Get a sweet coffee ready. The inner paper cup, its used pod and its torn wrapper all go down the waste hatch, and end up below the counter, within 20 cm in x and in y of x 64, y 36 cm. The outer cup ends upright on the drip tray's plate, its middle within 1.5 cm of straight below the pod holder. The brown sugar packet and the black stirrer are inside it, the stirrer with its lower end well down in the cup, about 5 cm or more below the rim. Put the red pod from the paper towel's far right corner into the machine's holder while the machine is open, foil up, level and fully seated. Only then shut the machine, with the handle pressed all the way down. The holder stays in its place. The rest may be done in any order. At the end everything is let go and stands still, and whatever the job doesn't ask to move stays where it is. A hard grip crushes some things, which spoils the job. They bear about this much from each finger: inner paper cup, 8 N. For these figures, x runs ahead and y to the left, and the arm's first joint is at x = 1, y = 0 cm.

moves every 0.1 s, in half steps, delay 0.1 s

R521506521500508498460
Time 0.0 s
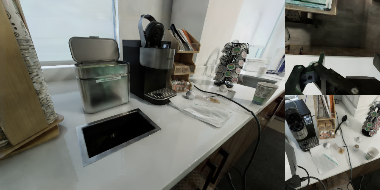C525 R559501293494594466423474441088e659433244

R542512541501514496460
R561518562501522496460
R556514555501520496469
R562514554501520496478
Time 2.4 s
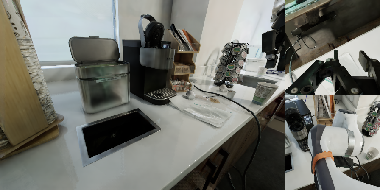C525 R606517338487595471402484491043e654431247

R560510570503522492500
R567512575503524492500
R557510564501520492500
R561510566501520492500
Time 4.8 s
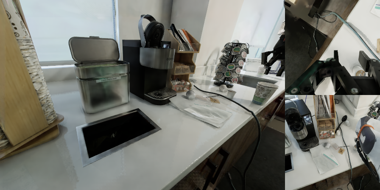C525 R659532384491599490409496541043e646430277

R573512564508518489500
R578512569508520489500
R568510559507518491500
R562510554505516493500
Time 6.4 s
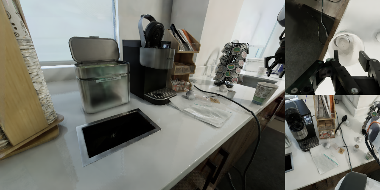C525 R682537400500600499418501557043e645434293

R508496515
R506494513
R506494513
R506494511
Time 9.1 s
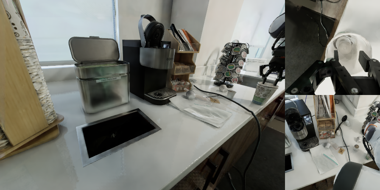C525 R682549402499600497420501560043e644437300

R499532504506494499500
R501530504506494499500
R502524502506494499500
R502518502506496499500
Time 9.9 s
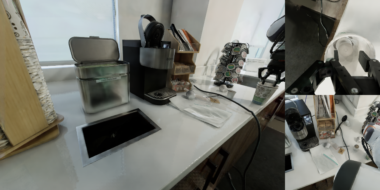C525 R682553402500600498420501560043e644438302

R500510500504496501500
R498506500
hold
hold
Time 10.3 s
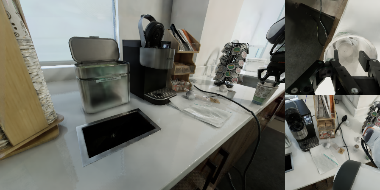C525 R682554403500600499419500559043e644438302

hold
hold
hold
hold
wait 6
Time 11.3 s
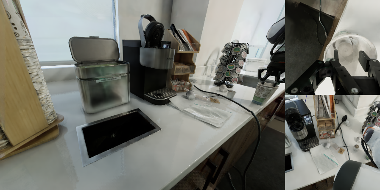C525 R682554403500600500419500558043e644438302

R500500498500500500515
R500500498500500500515
R500500498500500500512
hold
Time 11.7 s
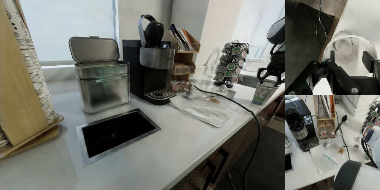C525 R682554403500600500419500558057e644438301

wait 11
R500504500
R500508500
R500488500
R500466502
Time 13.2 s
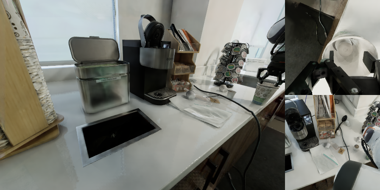C525 R682554402500600500419500559058e644438301

R502428502
R502394500
R502364498
R504344499
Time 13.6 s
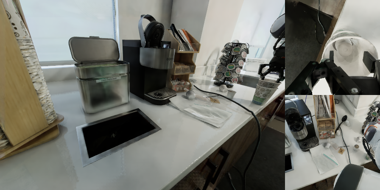C525 R682546403499600502418498557058e645436297

R507338497496504497500
R508338499495504495500
R508388499495504495500
R508436501493504495500
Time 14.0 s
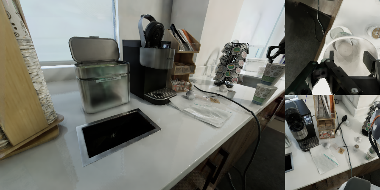C525 R681520402497600503418496557058e646433289

R508478503493504495500
R508498503491506493500
R509502505493506493500
R507502505493506493500
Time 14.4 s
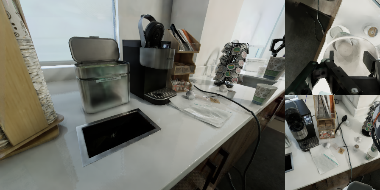C525 R681518402497600503418496557058e646432287

R507500507495504495500
R505498509496502497500
R505498507
R503498505
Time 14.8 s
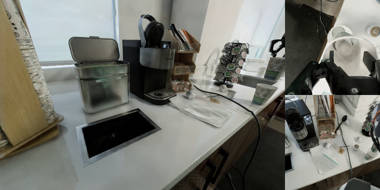C525 R682518402500600500419500558058e646433289

hold
hold
hold
hold
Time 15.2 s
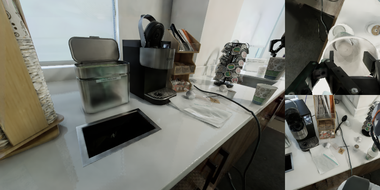C525 R682518403500600500419500558058e646433290

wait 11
R469504493500498500500
R439508488
R413512484498498500500
R426510484
R426510482
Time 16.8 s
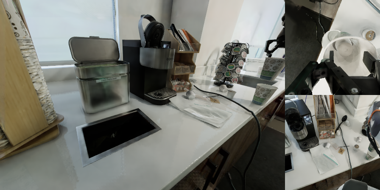C525 R674518402499600499418499557058e645433288

R428510483499500494500
R422512482499500494500
R437512486499500494500
R435512486501500492500
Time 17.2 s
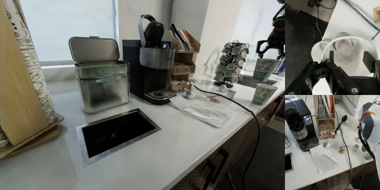C525 R662520400498600497417500556058e644432285

R433512488501500492500
R423514486501500492500
R437512490503500494500
R434512492503500494500
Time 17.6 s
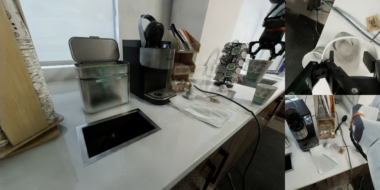C525 R650521397499600495417502555058e643431283

R433514491503500494500
R424514492503500492500
R440512495503500492500
R436514494505500493500
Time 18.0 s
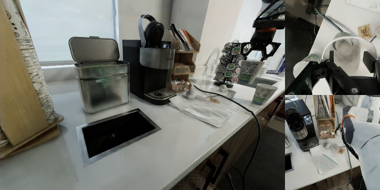C525 R638522395500600493416503554058e642431282

R434514494505500495500
R425516490505500495500
R438512492505500495500
R434512492505500495500
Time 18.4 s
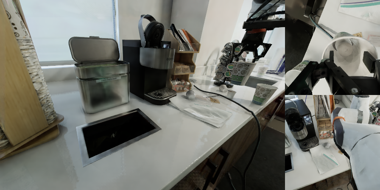C525 R627524393501600493416505553058e640431282

R433514491505500495500
R423514488505500495500
R438514492507500497500
R435514490507500497500
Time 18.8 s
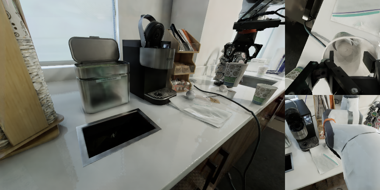C525 R615525390502600492415506552058e638430281

R433516489507502497500
R422516484507502497500
R435514488507502497500
R431514487506500499500
